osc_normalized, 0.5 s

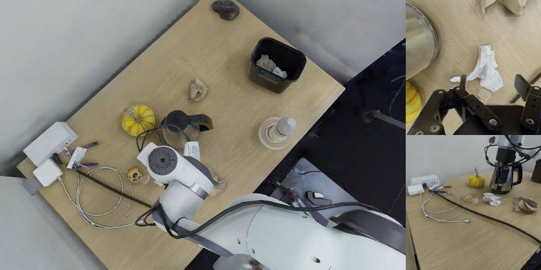R 532 140 102, 4 5 -100, -74 68 1, 76. Camera 397 114 1069, 14 -16 -98, -75 -67 0

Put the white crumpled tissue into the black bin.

[-0.046, -0.042, -0.052, -0.035, 0.040, 0.020, -0.73]
